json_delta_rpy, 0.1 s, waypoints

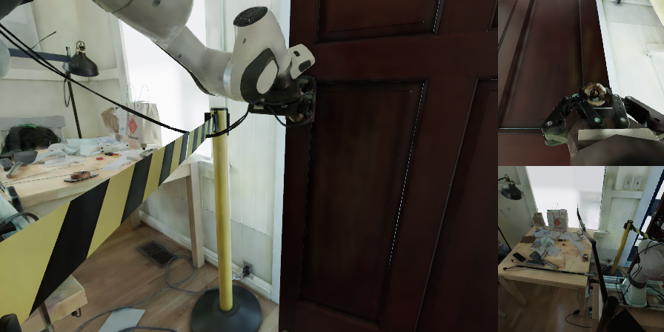R 685 -378 266, 80 6 -60, -5 100 2, 54. Camera -12 -705 325, 77 57 -28, 59 -81 -1

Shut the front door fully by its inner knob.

{"arm": {"position": {"x": 63.7, "y": 15.6, "z": -0.1}, "rotation": {"roll": -0.9, "pitch": -0.7, "yaw": -2.8}, "grip": 0.16}}
